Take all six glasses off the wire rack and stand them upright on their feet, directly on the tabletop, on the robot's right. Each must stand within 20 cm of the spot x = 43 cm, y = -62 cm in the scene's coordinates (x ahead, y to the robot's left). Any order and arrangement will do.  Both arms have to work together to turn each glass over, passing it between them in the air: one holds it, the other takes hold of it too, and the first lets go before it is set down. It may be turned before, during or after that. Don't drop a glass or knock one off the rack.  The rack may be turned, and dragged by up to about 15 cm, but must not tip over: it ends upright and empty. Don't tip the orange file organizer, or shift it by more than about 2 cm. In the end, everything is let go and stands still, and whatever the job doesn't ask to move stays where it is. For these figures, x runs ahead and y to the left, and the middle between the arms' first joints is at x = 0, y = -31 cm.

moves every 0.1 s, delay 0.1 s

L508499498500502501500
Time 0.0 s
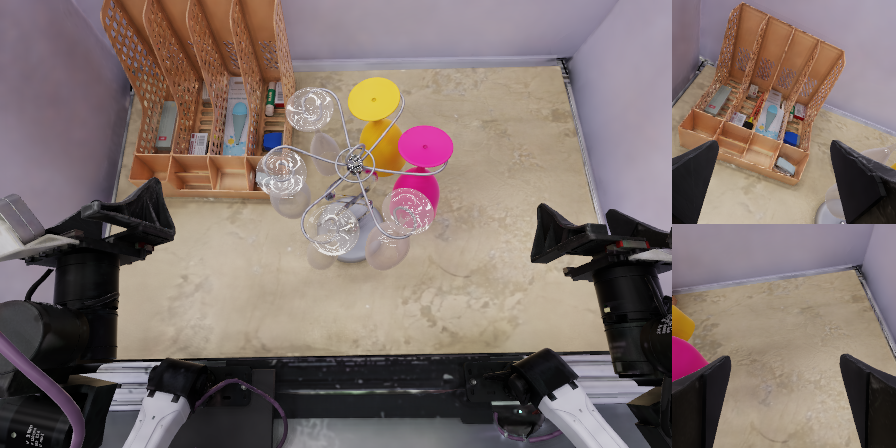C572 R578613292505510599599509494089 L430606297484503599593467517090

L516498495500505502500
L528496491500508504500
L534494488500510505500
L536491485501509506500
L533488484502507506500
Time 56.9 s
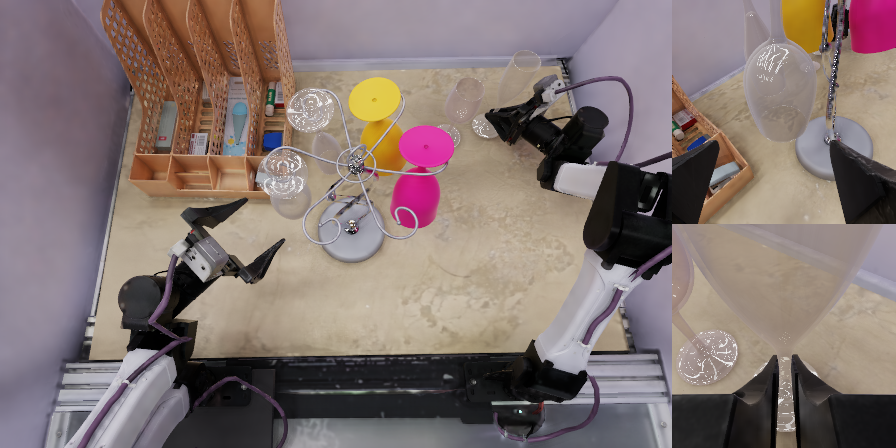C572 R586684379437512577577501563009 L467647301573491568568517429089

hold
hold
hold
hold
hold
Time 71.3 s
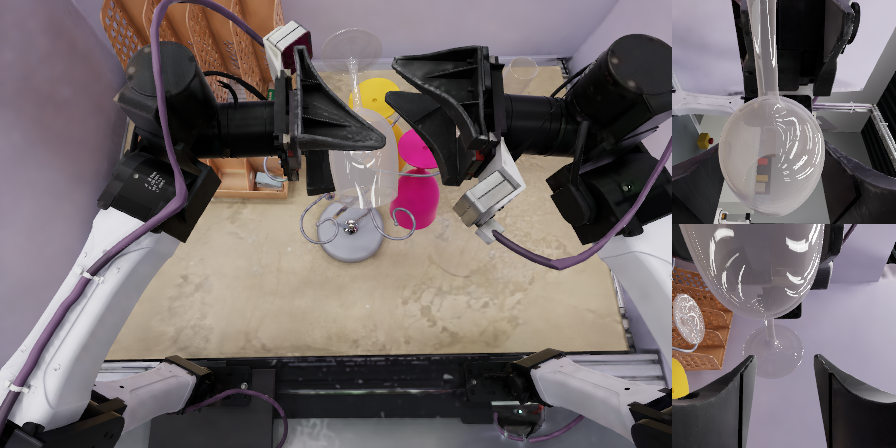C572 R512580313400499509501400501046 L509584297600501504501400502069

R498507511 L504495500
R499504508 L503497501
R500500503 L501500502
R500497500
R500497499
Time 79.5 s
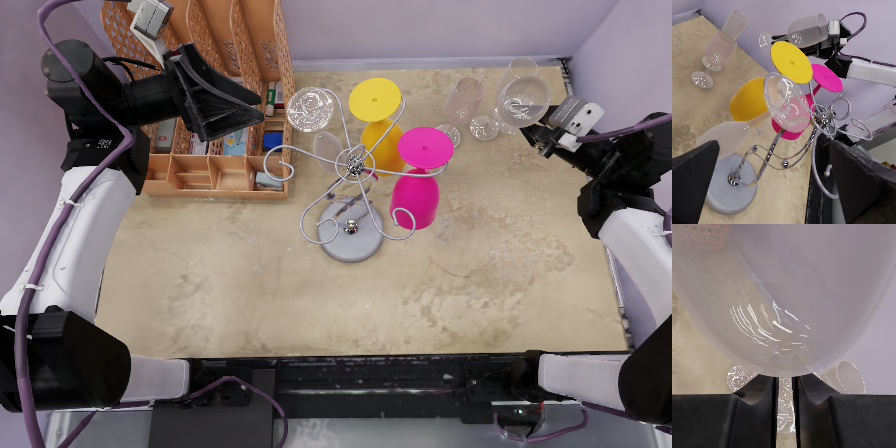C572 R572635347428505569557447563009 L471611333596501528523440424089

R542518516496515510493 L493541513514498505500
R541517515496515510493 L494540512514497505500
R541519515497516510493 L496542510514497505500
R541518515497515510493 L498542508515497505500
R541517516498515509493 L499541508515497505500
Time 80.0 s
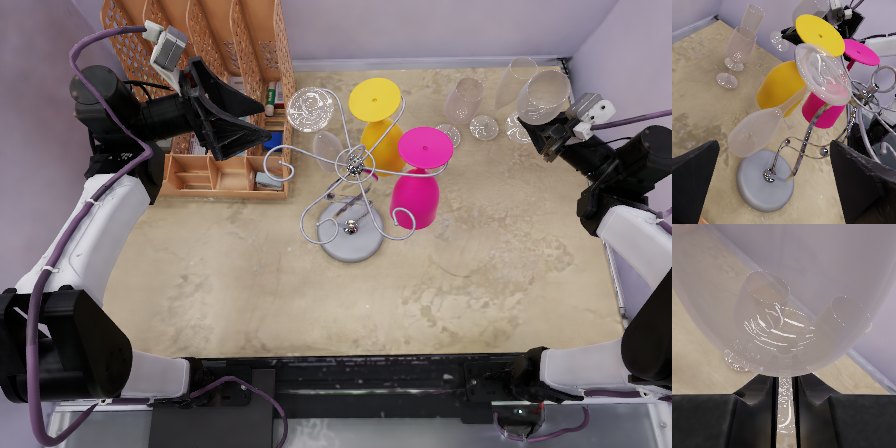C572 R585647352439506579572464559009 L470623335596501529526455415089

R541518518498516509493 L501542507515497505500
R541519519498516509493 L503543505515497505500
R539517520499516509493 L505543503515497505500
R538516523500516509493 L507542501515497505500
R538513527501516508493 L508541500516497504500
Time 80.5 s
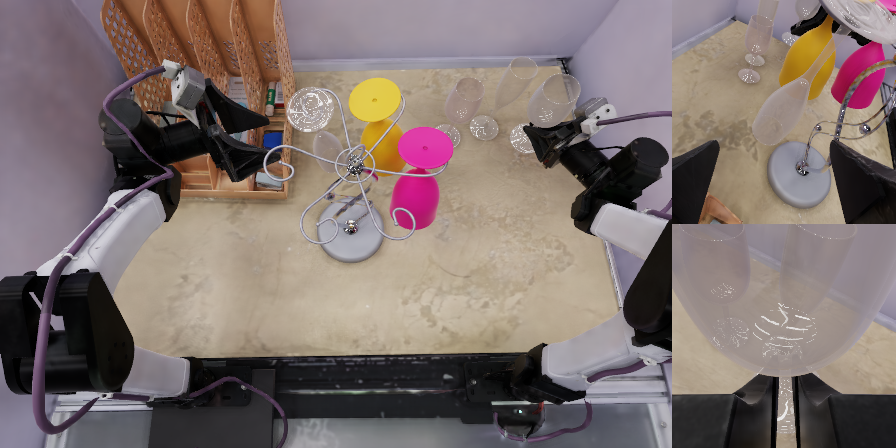C572 R595663356451510586585484550009 L471637335595501531530471409089

R537510531502516507493 L508541500516497504500
R531498525505513504493 L505531501512497503500
R528498525505513503493 L506529501512497503500
R525498524506512502493 L506527501512497503500
R525500526506512501493 L507530500511498502500
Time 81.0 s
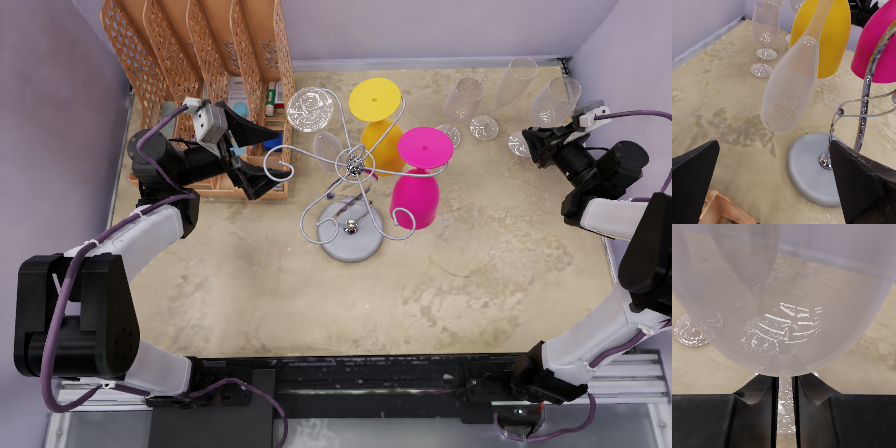C572 R602676363462514591592498539009 L474647333594500533533487406089

R522502524506510501493 L507531499509498502500
R519496519506509500493 L504524500507498502500
R516490517508507498493 L505518501507498501500
R513486515509505497493 L506514502506499501500
R512485515510504496493 L507516502504499501500
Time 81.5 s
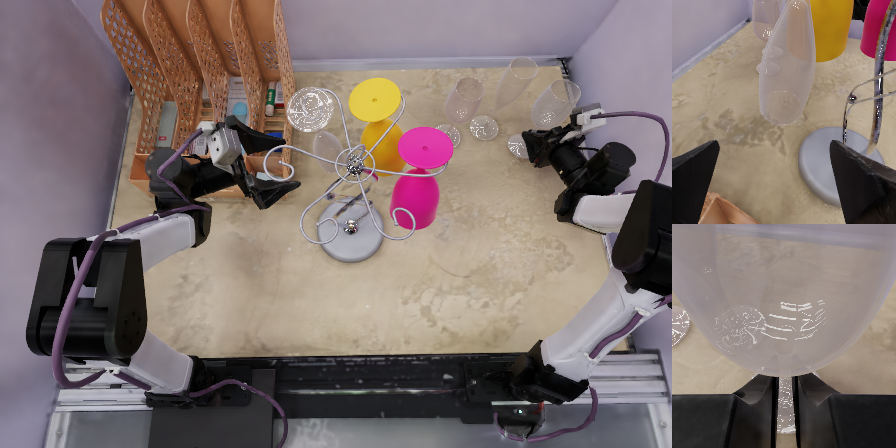C572 R607685366471517594596505529009 L477654333594497533533499406089

R510486514509503496493 L506518501
R509486514509503497493 L506516501501499501500
R508485514509502496493 L505516501501500501500
R508486514509502496493 L506518501
R507487512509502496493 L504517501
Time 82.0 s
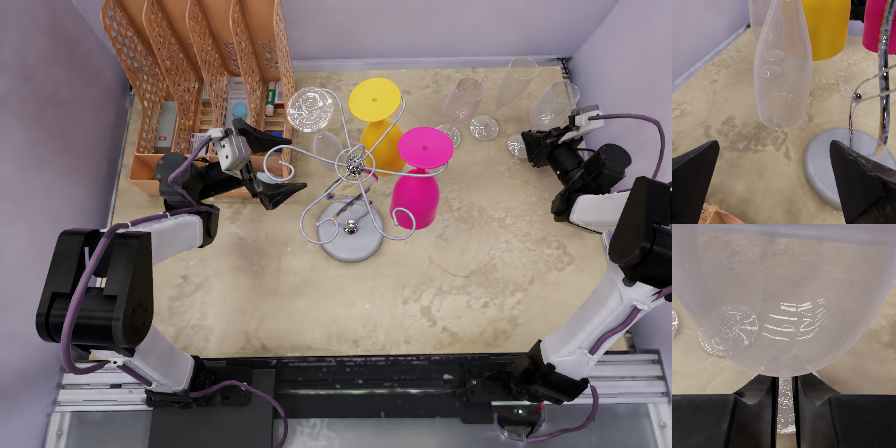C572 R608687368472516595596505527009 L479656333595496532532504405089

R507486510508502497493 L503514501
R506486509507502497493 L501511501
R506486509506502497493 L500511501
R506486508506501497493 L500511501
R506486508506501497493 L500511501
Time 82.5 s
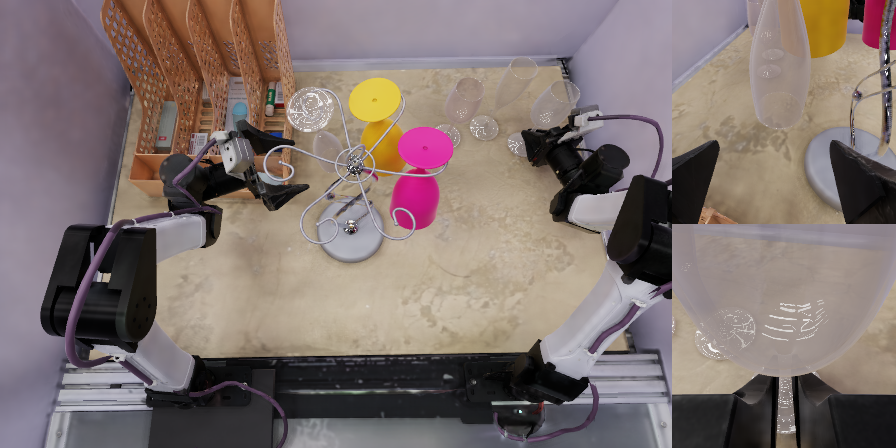C572 R608687369473515595596504527009 L480657333595496531532505405089

R505486508506501497493 L500511500
R505487506506501497493 L500509500
R503490504505501498493 L500505499
R502494502503500498493
R501498501
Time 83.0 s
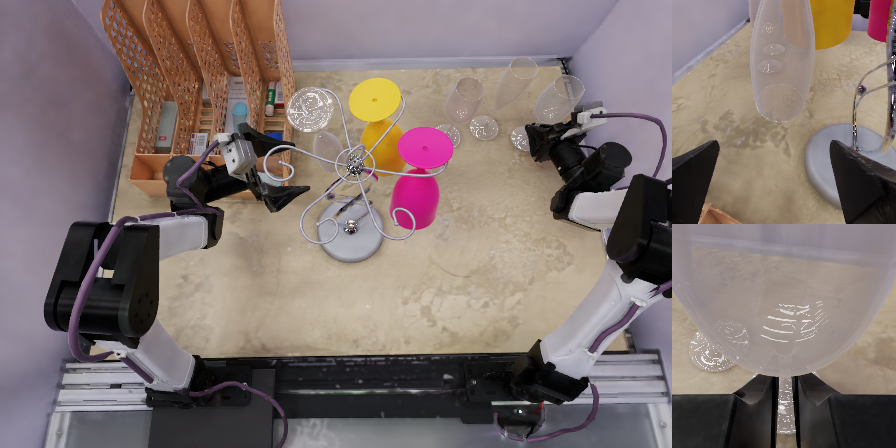C572 R610684371474510596597501526009 L480660333594497533533504406089

hold
hold
hold
hold
hold
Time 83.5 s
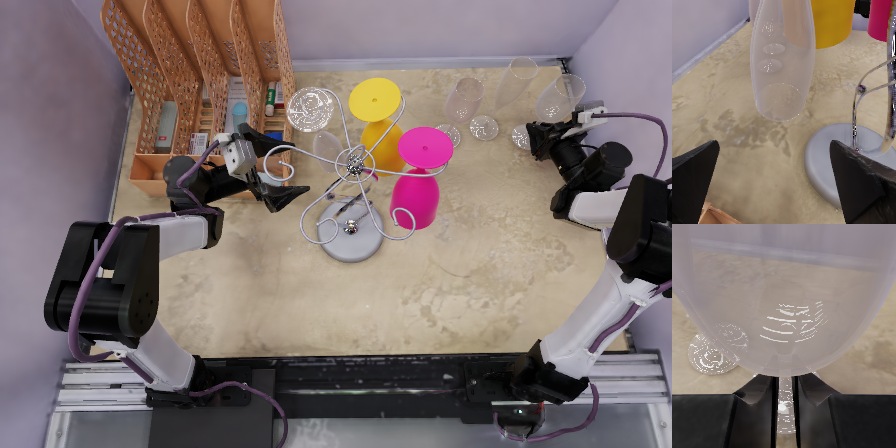C572 R610683371474510596597501526009 L480660333594497533533503406089

hold
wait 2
R500503499 L507499501502500498500
R501505499 L515499503502499496500
R501508499 L524499506503500495500
R501509499 L529499509503500495500
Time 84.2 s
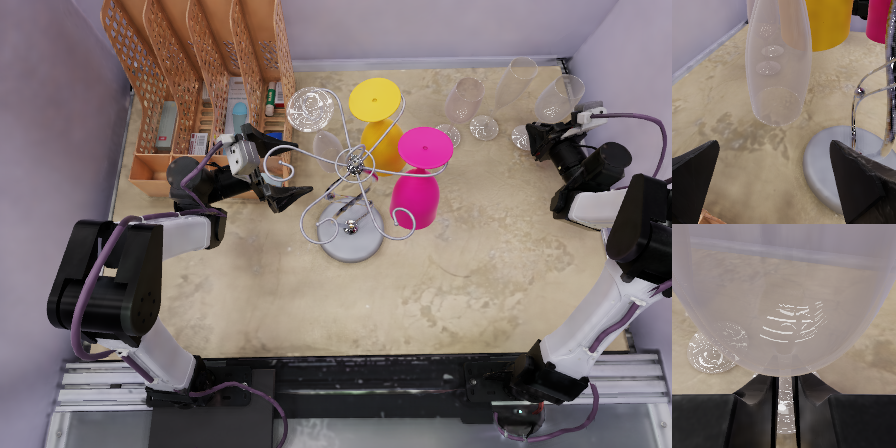C572 R610684371474510596597501526009 L483660333595496532532504405089

R501505500 L520496510503499496500
R501502500 L517489514506500496500
R501499501 L514486515507500496500
R501500501 L516487515506501496500
L513491511504501497500
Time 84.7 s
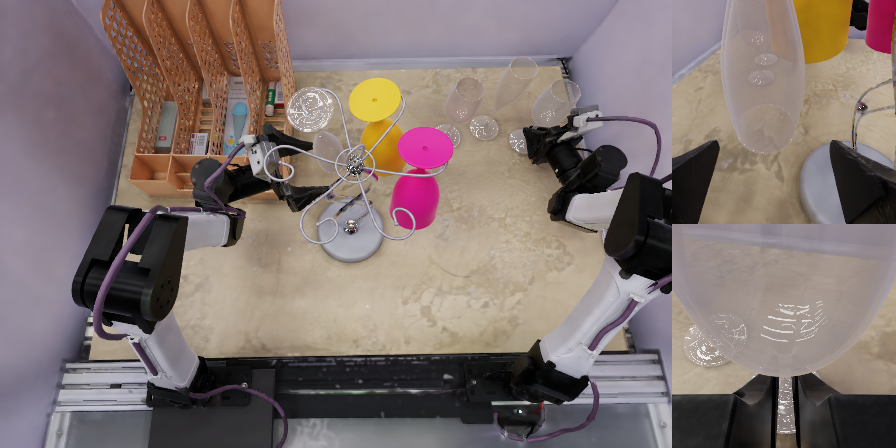C572 R610687371474511596597501526009 L491662334595493530530504405089

R501500500 L511491509504501497500
R501501500 L509491509504501498500
L509491510504501498500
R501502500 L510491509504501498500
R501502499 L508493508503501498500
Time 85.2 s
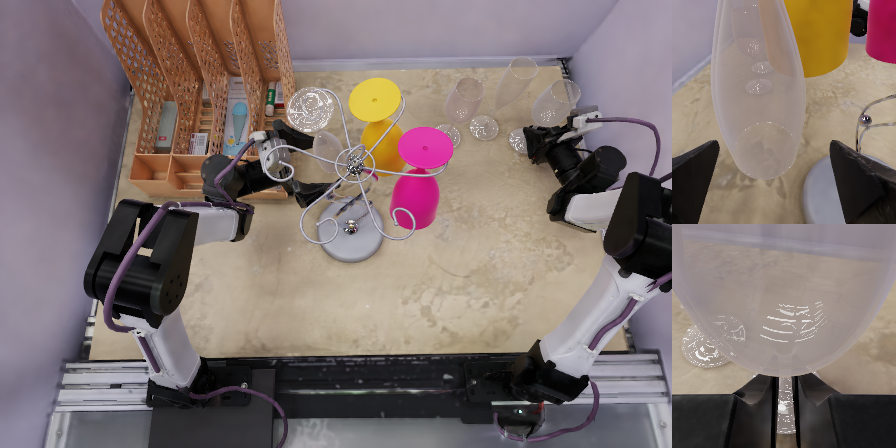C572 R610687371474510596597500526009 L496661335596491527527507404089

R501503499 L507495508503501498500
R500503499 L507495508503501498500
R500503499 L506494508503500498500
R500503499 L504493507503500498500
R500503499 L502492506503500498500
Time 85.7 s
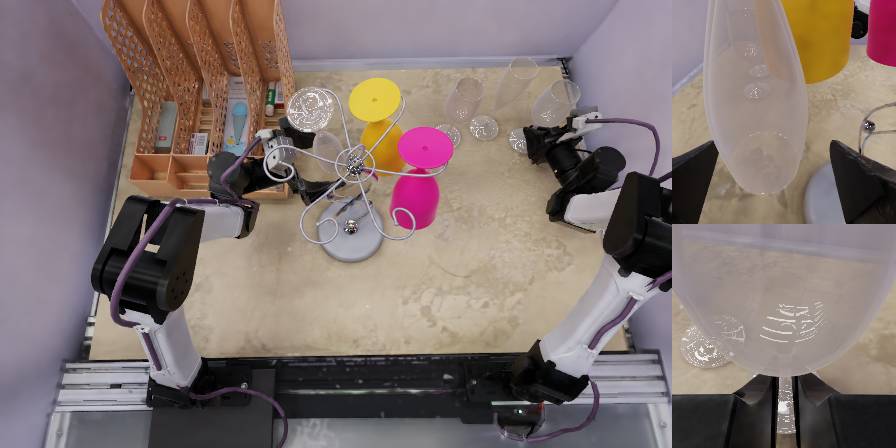C572 R610687371474509596597500526009 L498661336596491525525507404089

R500503499 L501492507503499498500
R500503499 L501493507502499498500
R500503499 L501493507502499498500
R500503499 L500494506
R499503499 L500496503
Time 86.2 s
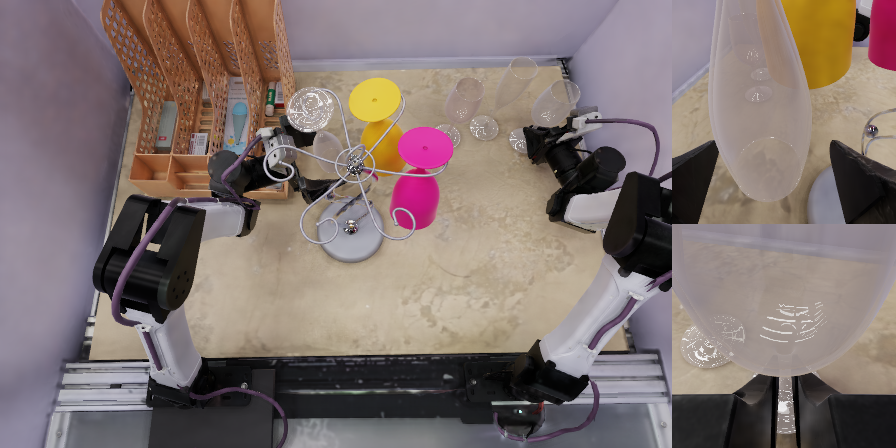C572 R610687371474509596597500526009 L499660337596489525526509404089

R500503499 L500499501
R499503499 L499499501
R500503499
R499503499
R500502499
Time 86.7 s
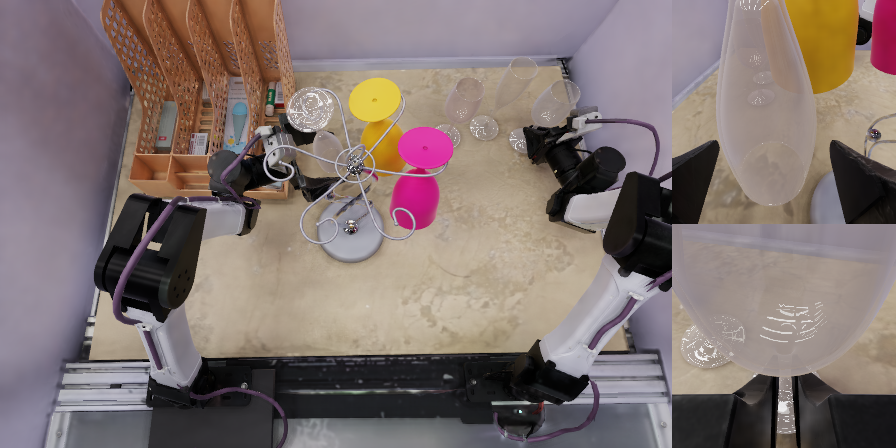C572 R610687371474509596597500526009 L499659337596488525526509404089

R500502499
R500502499
R499502499
R499502499
R500502499
R500502499
R500502499
R499502500
R500502499
R500502499
R500502499
R499502500
R499502500499500501539 L500501500500500500460
R500502499499500501539 L501501500500500500460
R500502499499500501533 L501501500500500500460
R500499500 L500501500500500500460
R499497501 L500501500500500500460
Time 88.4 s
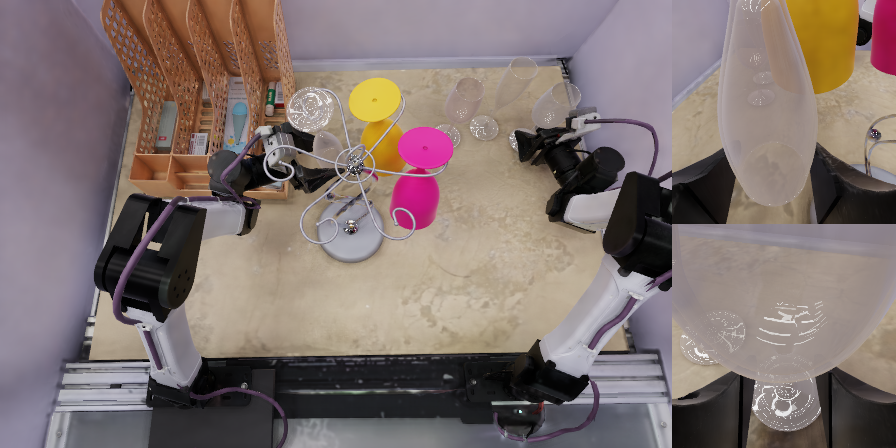C572 R610689371474511596597501526046 L499659337596488525526509404053

R500497501 L500501500500500500460
R500497501
R501494499 L497497502502500502490
R501491498 L494494504504500504490
R502487494500500499500 L492491506505500505490
R502484489 L490487506506500507490
R504479480499500499500 L490486503505501506490
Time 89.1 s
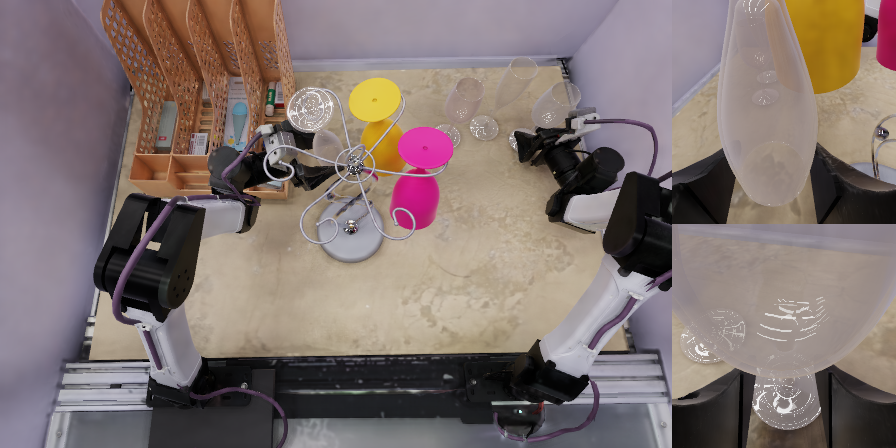C572 R609690370474512596597502526046 L498659339596490525526513404053

R508469474500500497500 L491486502504501505490
R505461468503498494500 L493484508506500503490
R499459464505495491500 L495482515508500501490
R494468472506495492500 L495482514508500500490
R486470472507493490500 L497484518508500500490
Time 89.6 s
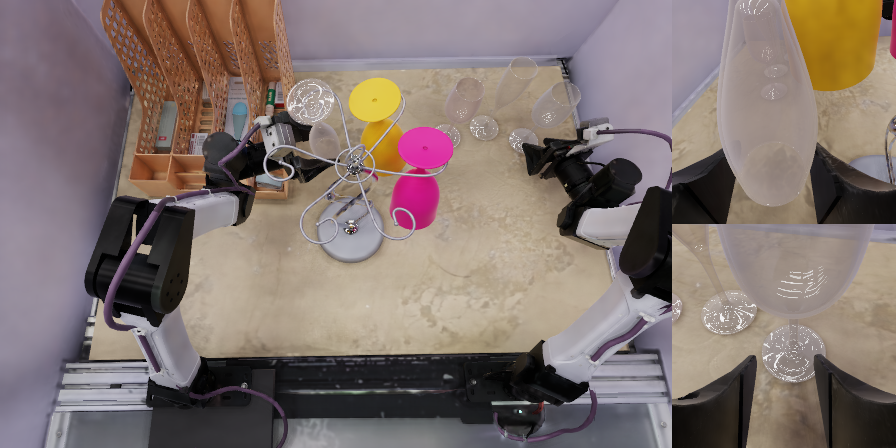C572 R610684359474516595597501526046 L496656343596493526526517405053

R482470472508491489500 L498492520507500500490
R484471476508492489500 L498497517505500500490
R482459480512491487500 L502497517505501500490
R480456481513490485500 L506495516505501500490
R482465484511492488500 L505493514505501499490
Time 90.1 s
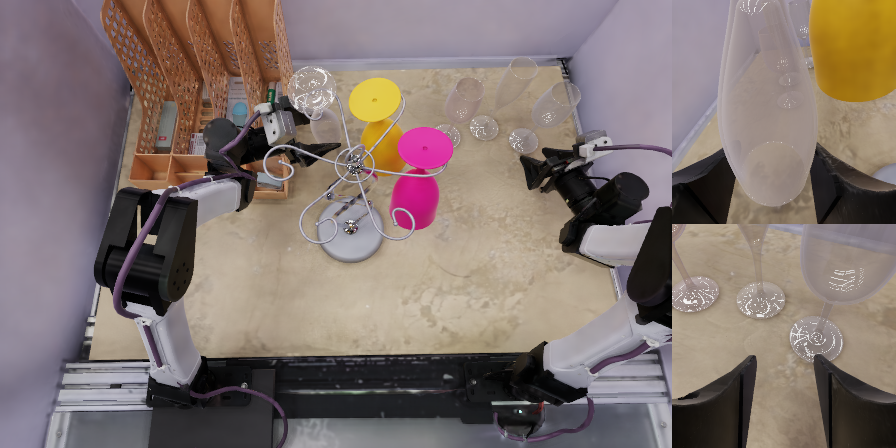C572 R605679349469515594594492533046 L497654350597491524526524406053

R478461486512490487500 L509495507503502499490
R475462488511489487500 L513497500501503500490
R468460486511487485500 L516500487498504500490
R463456487512486485500 L518502475496505501490
R463457489511486485500 L516506462494505501490
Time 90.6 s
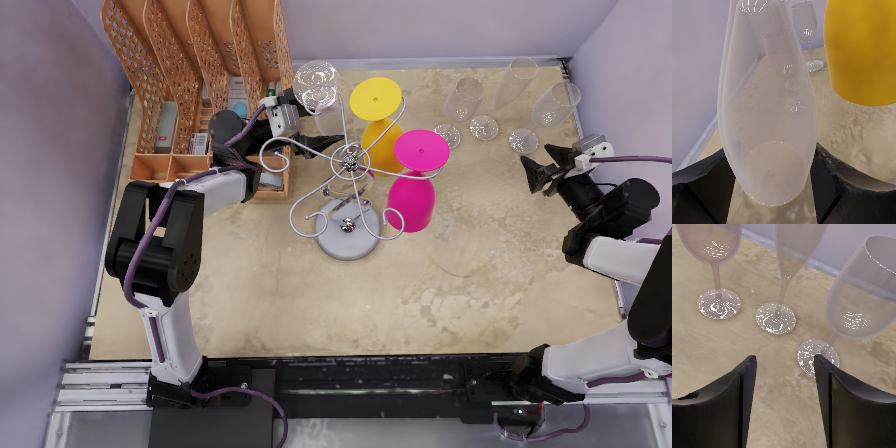C572 R598666344461509592588475540046 L500654352597490522524527407053

R464462489510486486500 L511507453492505502490
R465466490508487486500 L500499452494503502490
R466466491509487486500 L491498455494501502490
R466463492509487486500 L480496464496497501490
R467460494510487486500 L474493473498495501490
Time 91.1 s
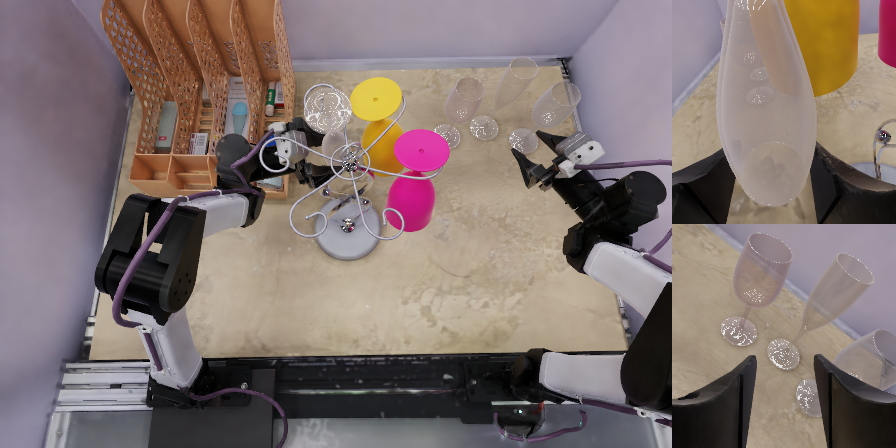C572 R584652341447505585575455549046 L501660336598495519520514403053

R477467496508490490500 L479490484500495500490
R479469496508491490500 L475486498503493499490
R481474495507492492500 L476485504504492499490
R479473495507492492500 L475486505504491499490
R482474496508493493500 L480485502504493499490
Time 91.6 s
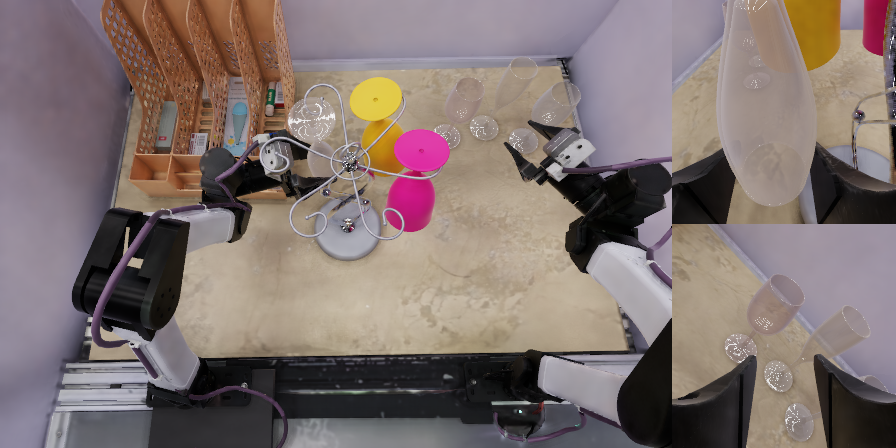C572 R578644340441505580565445552046 L494661334597497526526511404053

R486475496507494494500 L485483504505495499490
R489479497506495495500 L489482504505496499490
R489480497505495496500 L490483506505497500490
R489479496506495496500 L490482507505497500490
R489479496506495496500 L491481508505498500490
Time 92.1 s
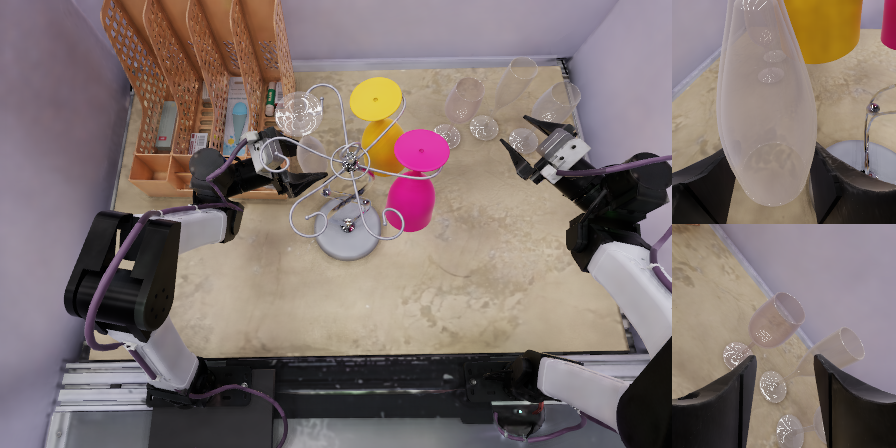C572 R574640340437505578560440553046 L490660336595497531532511406053

R490479496506496496500 L491480508505498499490
R489478496506496497500 L492480508506498499490
R490479496506496497500 L492482507505498500490
R492481497505496498500 L494484504505499500490
R494483498505497498500 L496485503504499500490
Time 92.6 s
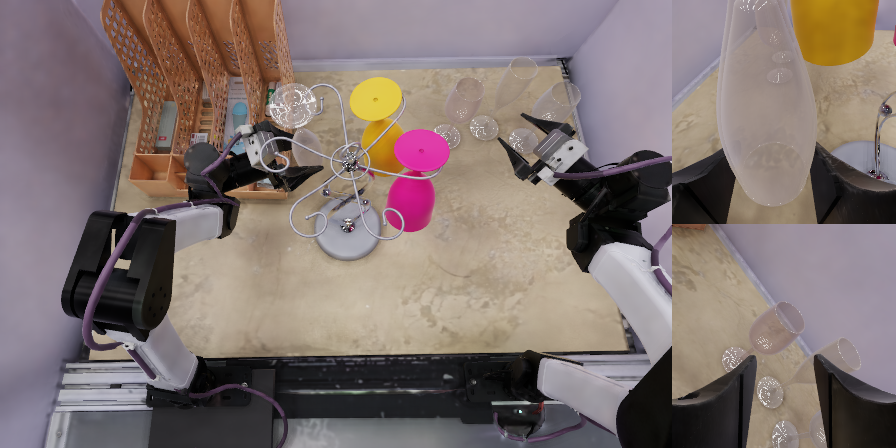C572 R572638339435505576557437553046 L488659339594497533534511406053

R494484498504497498500 L496486501504499500490
R495485498504498498500 L497486501505499500490
R495485498504498498500 L497485501505499500490
R495486498504498499500 L497485501505500500490
R497491498 L497485500505500500490
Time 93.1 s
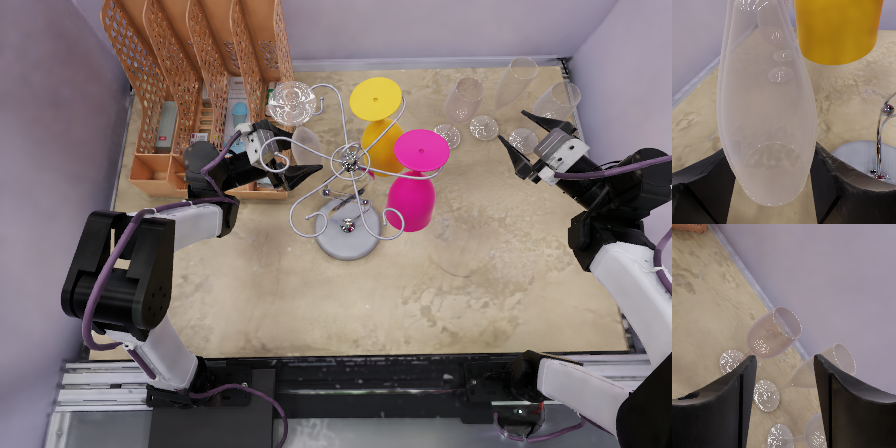C572 R571635339434504575556435552046 L488659340594497534534511407053

R498497499 L497486500505500499490
L499490499504500499490
L500495499
hold
hold
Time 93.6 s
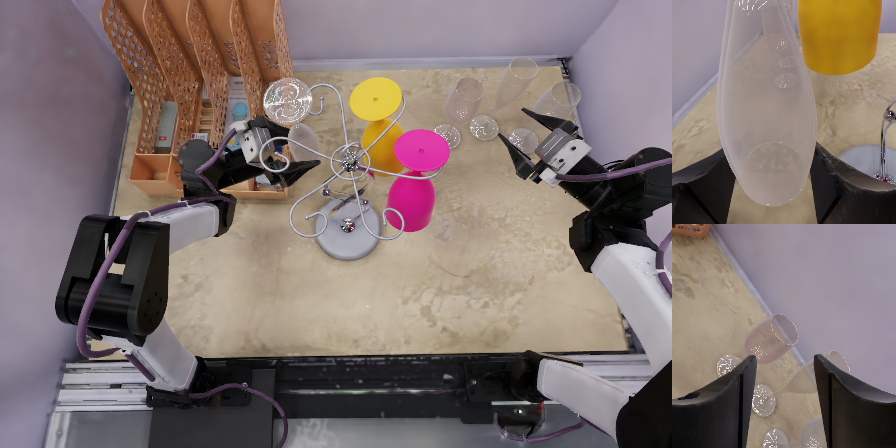C572 R571634338433503574555434552046 L487655340594495534535515407053

hold
hold
L501502499
L501503499
L501503499
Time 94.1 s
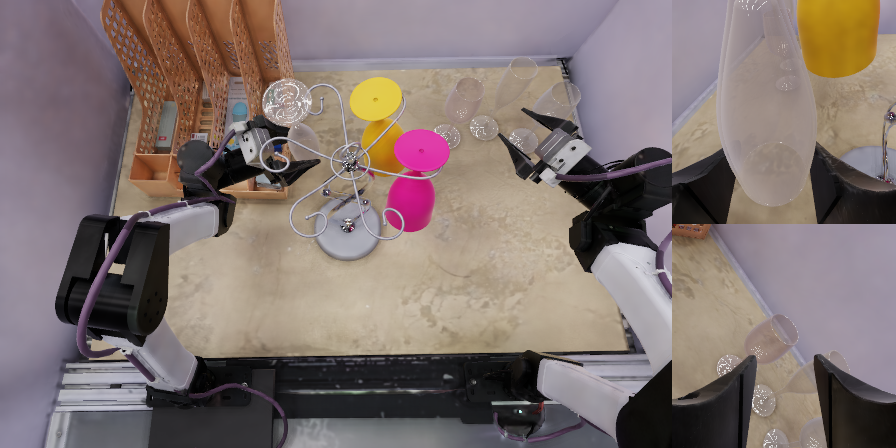C572 R571634338433503574555434552046 L487654340594494534535517408053

L501503499
R495494499502499498500 L495499507497499500490
R490489497503497496500 L490495515496498500490
R483481495506494494500 L485480518490498500490
R480474493508493492500 L482470519484499499490
R479473492508492492500 L484463510478502499490
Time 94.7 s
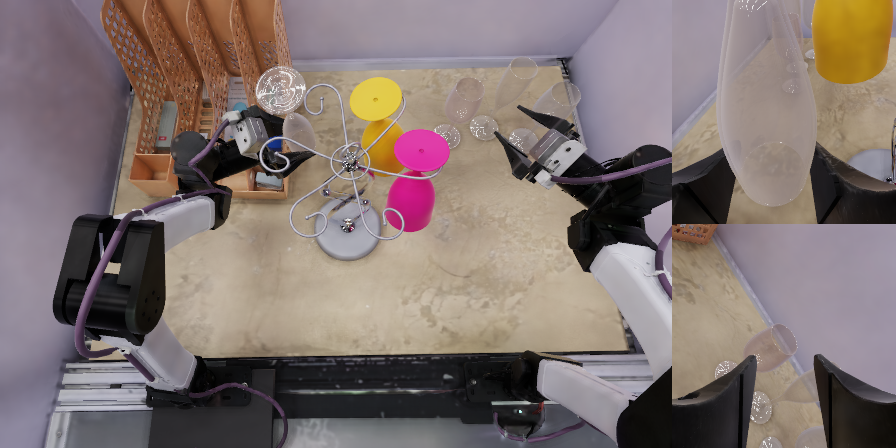C572 R567630338431502572551430551046 L484651344593494536536515408053

R480477492507492493500 L487457502475504498490
R483484493505494494500 L490463496476505497490
R484488494504494494500 L490467493474505497490
R484488494504494494500 L489471494472505496490
R485486494504494494500 L489471495473505496490
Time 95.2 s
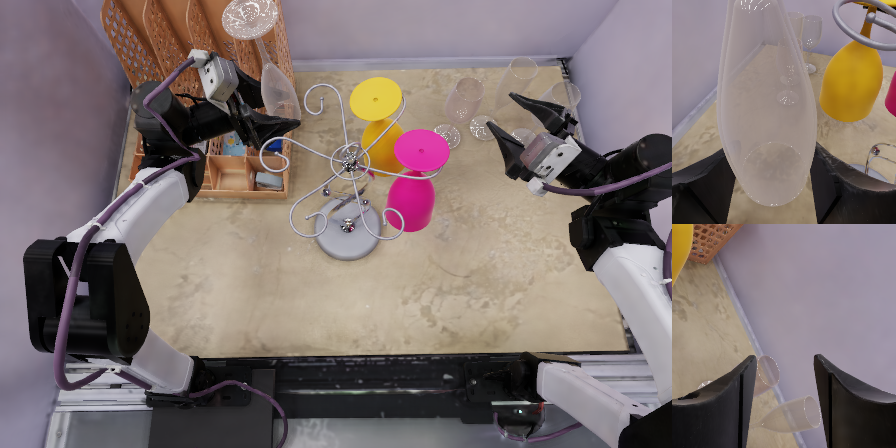C572 R560621336424500566540421546046 L479633347594498534534496406053

R484483493505494494500 L489465493473506495490
R483482492505493494500 L490461490473506495490
R484485493505494494500 L492465489475506495490
R482483492505493494500 L495464485473506495490
R480483492506493493500 L497464481470507494490
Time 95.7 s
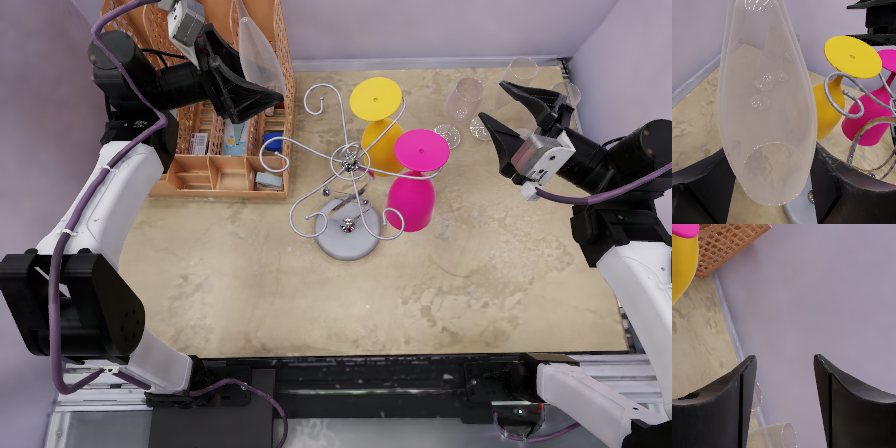C572 R553613334419499559531414541046 L475618348596500529528472408053

R477479491507492493500 L503463474467508494490
R476477490508491493500 L507462469467508493490
R477479490508492493500 L514468463466508494490
R478481490508492493500 L519470459467508494490
R484489493505494494500 L517476466475506496490
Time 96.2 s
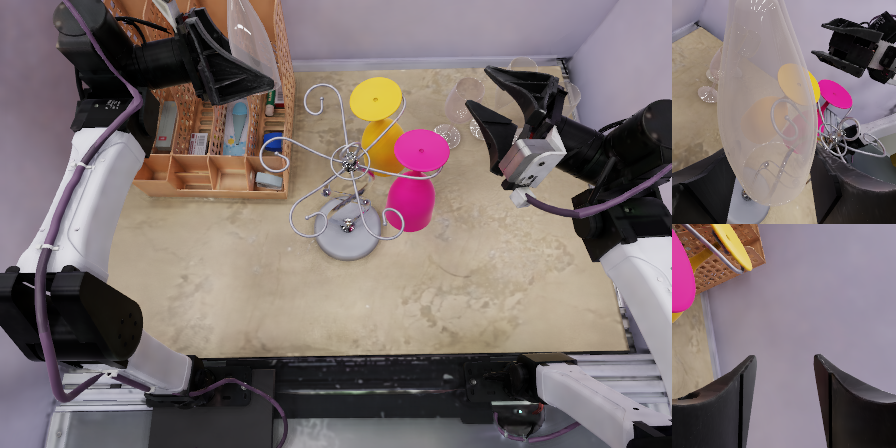C572 R544603331414498550520407532046 L475605341598501522518441421053

R485491494504494494500 L523478464477507496490
R484492495504494495500 L525480463477507497490
R484494496503495495500 L524484466479506497490
R482495497503494495500 L526486463478506498490
R482497499503494495500 L527488462478505498490
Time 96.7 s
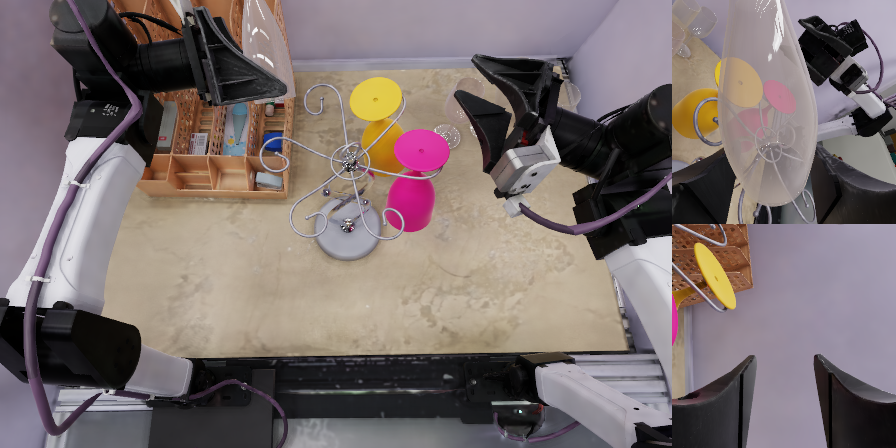C572 R537594327410497543513403521046 L483596329599500514509423436053

R483498500502495495500 L527492463477504498490
R482498499502495495500 L528495464475504499490
R482497498503494495500 L528495465475503499490
R482496499503495496500 L528496467475503499490
R481497500503494496500 L528496466475502500490
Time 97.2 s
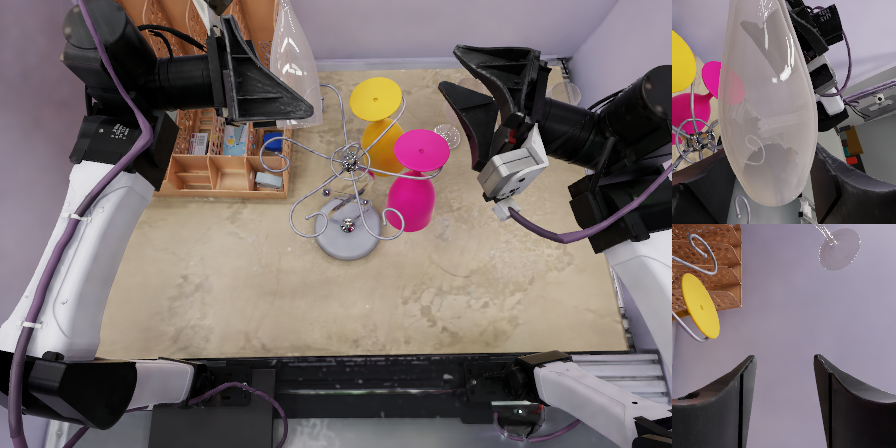C572 R530588325407497536507401512046 L493590314600500507503411454053

R480497499503494496500 L528494466475502500490
R482497500503495496500 L526494469476502500490
R481498500503495496500 L524496470477502501490
R481499501502495496500 L522498475478502501490
R482501502501495496500 L519500480480501502490
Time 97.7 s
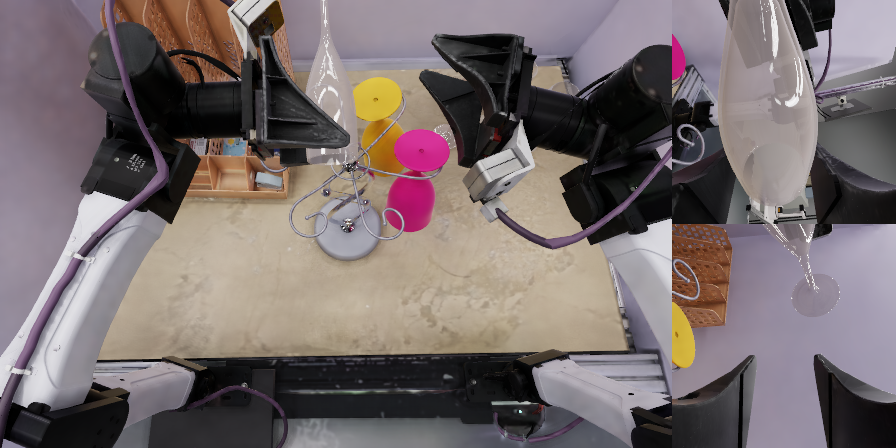C572 R522582323404497528504400503046 L502584300600499501499403475053

R485504503500496496500 L517502484482500502490
R490507504499497497500 L512504489486499502490
R490509504497497497500 L511505491489499502490
R489510505497497497500 L509505493491500502490
R488509505496497498500 L509505493492500502490
